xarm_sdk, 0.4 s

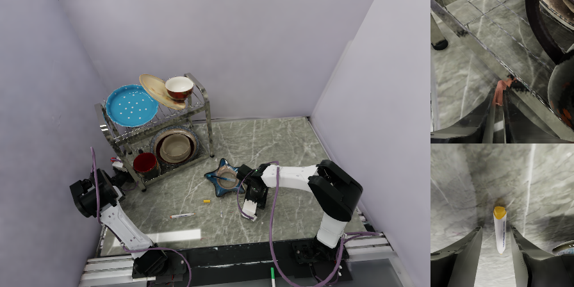R 247 -114 13, -1 -2 -100, 41 91 -3, 38. L 441 488 24, 92 -34 -20, -34 -94 0, 11. Camera -97 78 850, 63 -2 -78, -7 -100 -3
right.set_servo_cartesian([247.1, -114.4, 13.3, -178.4, -0.2, 155.7])
right.set_gripper_position(364)
left.set_servo_cartesian([441.0, 487.7, 24.1, 179.5, -78.6, -19.5])
left.set_gripper_position(102)

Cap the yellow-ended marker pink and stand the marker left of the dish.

right.set_servo_cartesian([250.1, -110.6, 9.3, -179.6, -0.1, 154.7])
right.set_gripper_position(370)
left.set_servo_cartesian([441.1, 490.1, 23.0, 182.3, -77.9, -21.1])
left.set_gripper_position(89)
